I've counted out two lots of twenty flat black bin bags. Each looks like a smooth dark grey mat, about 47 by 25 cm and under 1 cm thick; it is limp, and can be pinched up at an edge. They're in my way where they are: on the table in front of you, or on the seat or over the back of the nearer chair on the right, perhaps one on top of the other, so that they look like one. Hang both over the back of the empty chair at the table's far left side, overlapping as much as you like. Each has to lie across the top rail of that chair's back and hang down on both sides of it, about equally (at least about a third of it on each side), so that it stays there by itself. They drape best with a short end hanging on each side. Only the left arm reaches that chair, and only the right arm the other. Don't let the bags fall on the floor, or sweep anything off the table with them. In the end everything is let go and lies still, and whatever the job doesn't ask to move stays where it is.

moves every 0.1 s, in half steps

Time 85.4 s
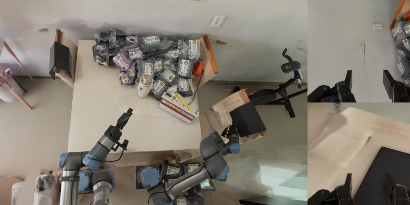C566 R748865363534548581504413550048 L515727330554500584500600500048

R500504498
R500506498
R502506498
R502504498
hold
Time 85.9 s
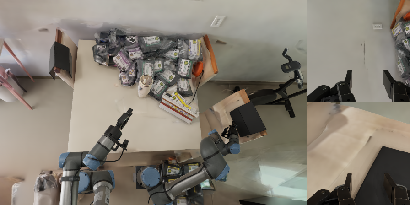C566 R748866363534548581504413550048 L515727330554500584500600500048

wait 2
R500502502
R502502504
R504502504
R504502504
R502504504
R502504504
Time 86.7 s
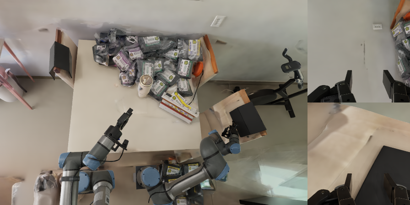C566 R749867363534548581504413550048 L515727330554500584500600500048

R502502506
R504502506
R504502506
R504504504
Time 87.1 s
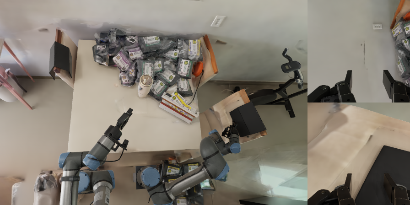C566 R749867364534548581504413550048 L515727330554500584500600500048

R502502504
R502502504
R504502506
R504504506
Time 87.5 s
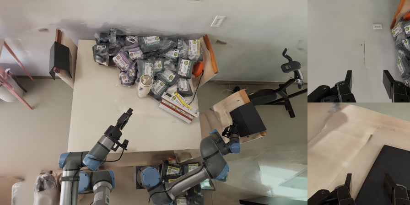C566 R750867364534548581504413550048 L515727330554500584500600500048

R504504506
R502502504
R504502504
R504502504
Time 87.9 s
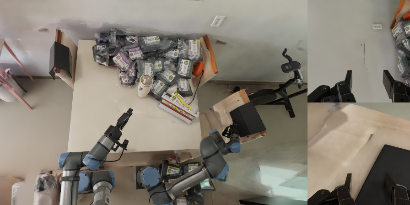C566 R751868365534548581504413550048 L515727330554500584500600500048

R504504504
R502502504
R504502504
R502502504
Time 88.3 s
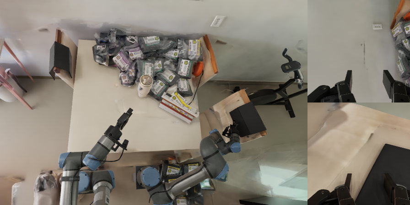C566 R751868365534548581504413550048 L515727330554500584500600500048

R504502504
R504502504
R506502504
R504502504
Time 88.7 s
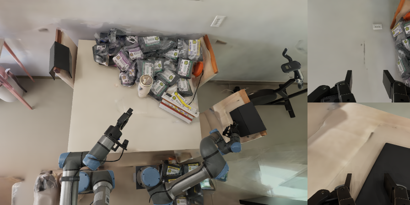C566 R752868366534548581504413550048 L515727330554500584500600500048

R504502502
R504502502
R506502502
R506502502
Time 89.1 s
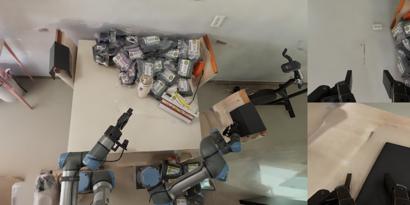C566 R753869366534548581504413550049 L515727330554500584500600500048

R500500500
R500500500
R498500498
R500496500
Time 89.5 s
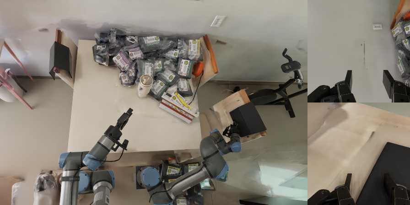C566 R753869366534548581504413550048 L515727330554500584500600500048

R500496500500500500460
R500494502500500500460
R502494502500500500460
R502498500500500500471
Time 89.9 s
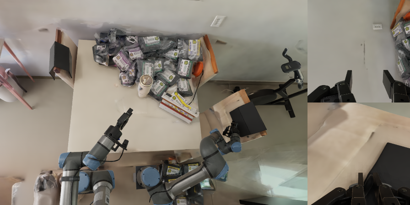C566 R753869366533548581504414550016 L515727330554500584500600500048

R502496500500500498484
R502496500500500498485
R502498500500500498485
hold
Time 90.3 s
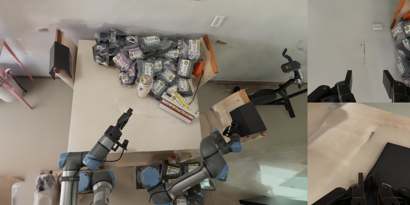C566 R753869366534548581504414550016 L515727330554500584500600500048

hold
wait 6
R482476495513506511490
R461452490523510521490
R447434484531514529490
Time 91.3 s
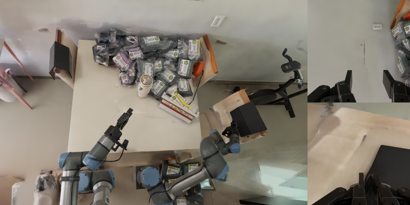C566 R749864365533544584513410542013 L515727330554500584500600500048

R449432486531512527486
R451432486531514529488
R451432486531512529489
R453424486529512529490
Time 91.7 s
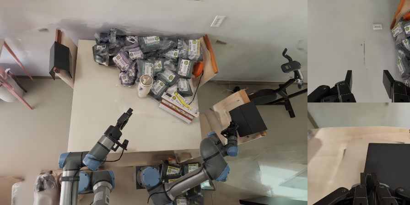C566 R740852362533533588533408522010 L515727330554500584500600500048

R455422488525510527490
R459400488511508526491
R459386490501504524492
R461370490493500522492
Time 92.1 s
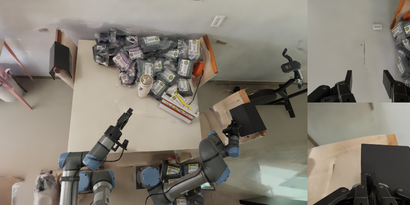C566 R732834360532533589549414514009 L515727330554500584500600500048

R466372492493500522492
R472370493493500522492
R476370495495500522492
R482370497497502518492
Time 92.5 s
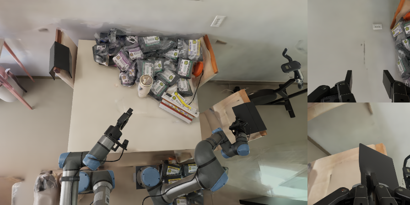C566 R727811359527541587561422517009 L515727330554500584500600500048

R488366497497504514492
R496368498497506512492
R498364500499506512492
R496364506499506512491
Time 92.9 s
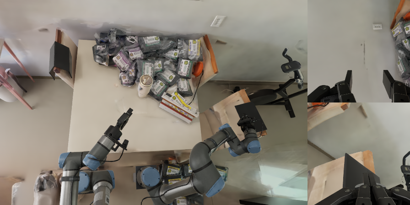C566 R727787358526545585568428517001 L515727330554500584500600500048

R502366502498508510500
R502368502496506510500
R500500500500500500500
R500500500500500500500
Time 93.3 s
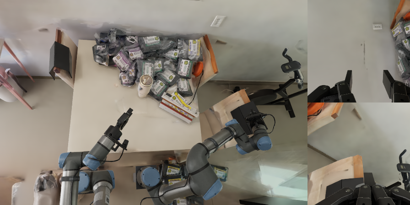C566 R727774358527547584571431516000 L515727330554500584500600500048

R500516500
R502462500
hold
hold
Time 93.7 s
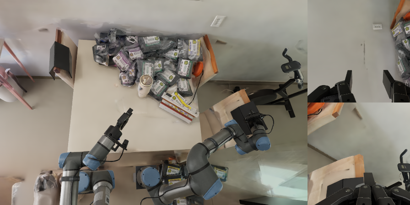C566 R727772358527547584571432515000 L515727330554500584500600500048

hold
hold
R500500500500500500540
R500500500500500500540
R500500500500500500540
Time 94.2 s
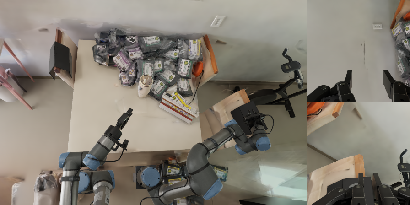C566 R727772358527547584571432515022 L515727330554500584500600500048

R500500500500500500533
R500500500500500500519
R500500500500500500507
hold
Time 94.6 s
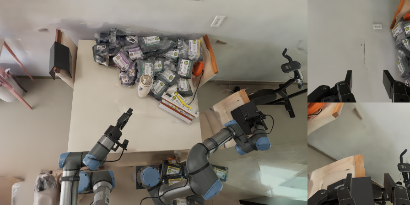C566 R727772358527547584571431515049 L515727330554500584500600500048

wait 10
R504506502
R520524509502500494500
R543554518503498488500
R563588527505496482500
R573614531507496478500
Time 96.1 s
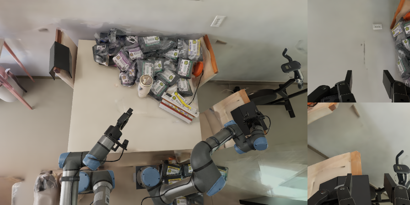C566 R735783362530542586565425514049 L515727330554500584500600500048

R575638531509496474500
R571658527509496470500
R563676519509496468500
R550688510509496468500
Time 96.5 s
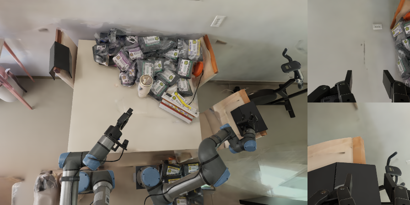C566 R748811366535530589548413511049 L515727330554500584500600500048

R534692500509496468500
R516690491507496470500
R499680484507496470500
R489660480505498474500
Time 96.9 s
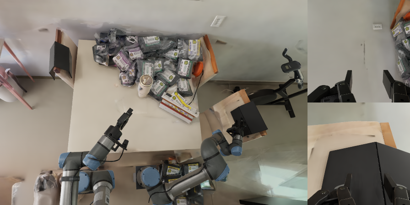C566 R750844365538519591530405507049 L515727330554500584500600500048

R483634479505498478500
R483604483503500484500
R487566487502500490500
R494532494
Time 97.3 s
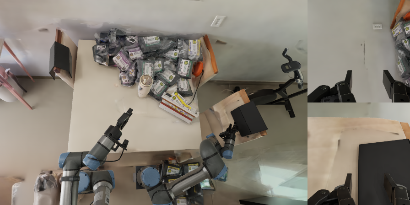C566 R747861362539513591520402505049 L515727330554500584500600500048

R498510498
R498508500
R500506500
R500504500
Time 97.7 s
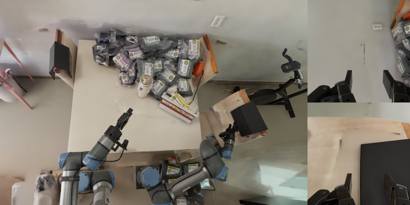C566 R747862362539513591520402506049 L515727330554500584500600500048

hold
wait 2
R500502500500500500495
R502502502502500498495
R504502504
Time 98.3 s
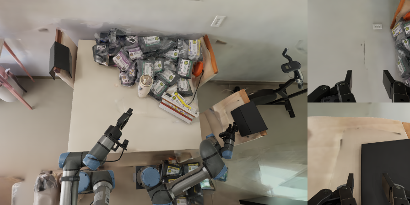C566 R748862362539513591519402505044 L515727330554500584500600500048

R504502504
R502502504
R502502504502500498500
R504502506
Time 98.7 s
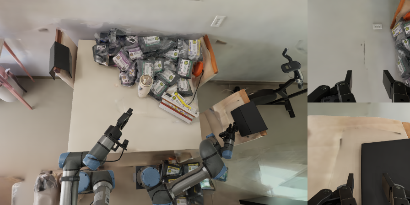C566 R748863363539511591518402504044 L515727330554500584500600500048

R504502504
R504502504
R502502504500500498500
R504502504
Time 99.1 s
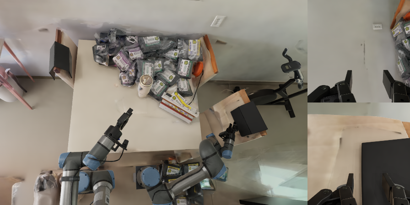C566 R749863363539511591518402504044 L515727330554500584500600500048

R502500504
R502500504502500498500
R502502504
R504502506
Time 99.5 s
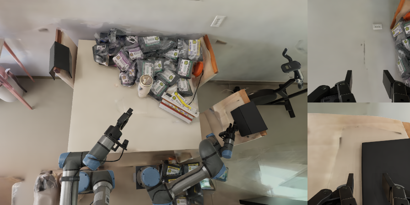C566 R749863364539510591516401503044 L515727330554500584500600500048

R504502504502500498500
R504502504
R502502504
R502500504500500498500
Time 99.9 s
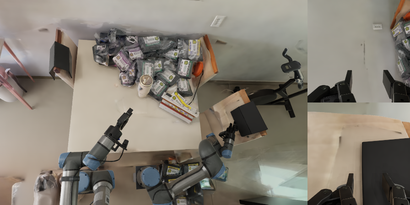C566 R750864364539509591515401503044 L515727330554500584500600500048

R502502506
R504502504502500498500
R504502506
R504502504502500498500
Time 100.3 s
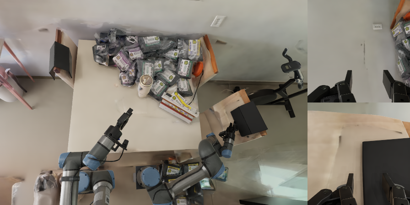C566 R751864365540507592514401502044 L515727330554500584500600500048

R502500504
R502500502
R504500502
R506500504
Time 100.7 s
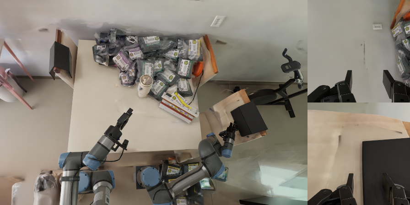C566 R751864366540507592514401502044 L515727330554500584500600500048

R506502504
R504502502
R504502502
R504500502502500498500
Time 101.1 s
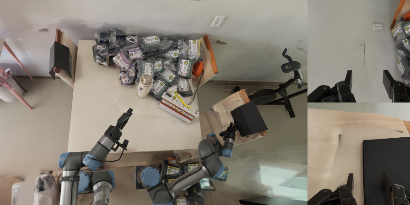C566 R752865366540507592513401502044 L515727330554500584500600500048

R506500502
R506502502
R506502502
R504502502
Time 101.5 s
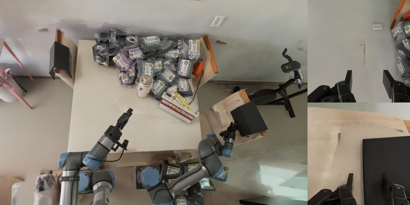C566 R753865366540506592513401501044 L515727330554500584500600500048

R504500500
R504500500
R506500500
R506502502
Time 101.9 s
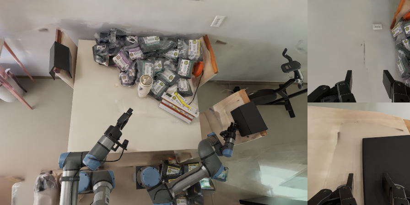C566 R754865367540506592513401501044 L515727330554500584500600500048

R506502502
R506502502
R500500500
R500500500
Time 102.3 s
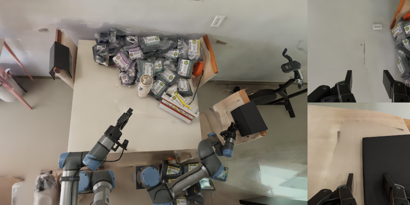C566 R754865367540506592512401501044 L515727330554500584500600500048

R498500498
R500496500
R500496500500500500460
R502494500500500500460
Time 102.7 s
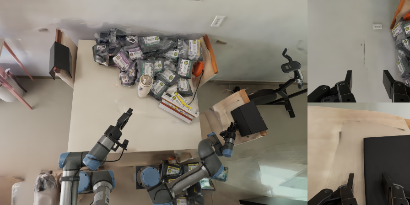C566 R754865367539506592513401501034 L515727330554500584500600500048

R502494500500500500460
R502496500500500500475
R502494500500500498491
R502494500500500498492
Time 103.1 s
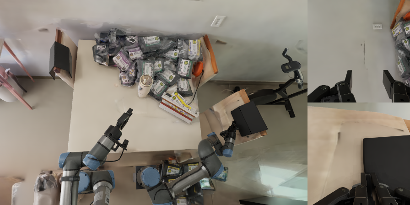C566 R754865367539506592513401501009 L515727330554500584500600500048

R500496498500500500492
R500496498
R500496498
R502496500
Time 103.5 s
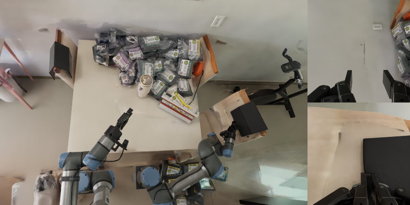C566 R754865367539506592513401501009 L515727330554500584500600500048

R502494500
R502496500
hold
hold
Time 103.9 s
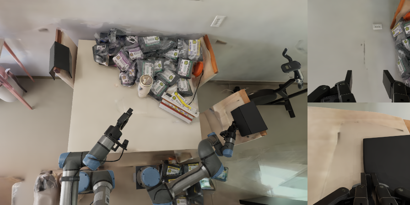C566 R754865367539506592513401501009 L515727330554500584500600500048

hold
R476476493498500504492
R451456484496500508492
R433436481494500510492
R433438483494500510492
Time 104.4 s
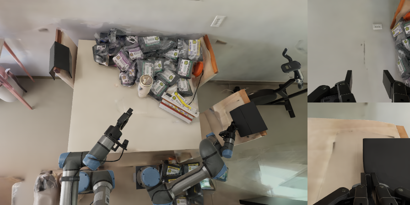C566 R745857364539510591518402504009 L515727330554500584500600500048

R437434485495500512492
R441432485495500512492
R445424486493500514492
R449418488493500516492
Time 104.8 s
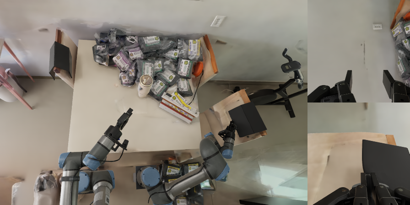C566 R735844360538518591526404508009 L515727330554500584500600500048

R456410490495500518492
R462408492495500518492
R468406493495500518492
R470404495495500518492
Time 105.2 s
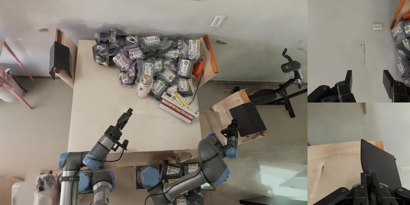C566 R729829359536524590536407511009 L515727330554500584500600500048

R480402497495498520492
R486400499493498522492
R498400502493498524492
R504400504491500526492
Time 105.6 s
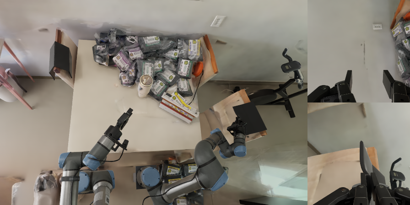C566 R727809358531534589551415515009 L515727330554500584500600500048

R516402505491500528492
R520400507491500528492
R524404507493500526492
R520408509493500524492
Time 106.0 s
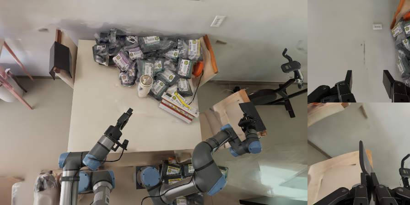C566 R731791359524544586565426519009 L515727330554500584500600500048

R518416509495500520492
R517418511497498518492
R517418511497498516492
R520426507495498516492
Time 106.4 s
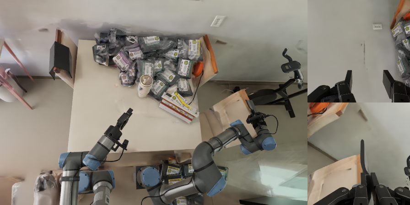C566 R735776361519549585573435521009 L515727330554500584500600500048

R520434509495500516492
R522432509497500516492
R512458507499500512492
R506486504
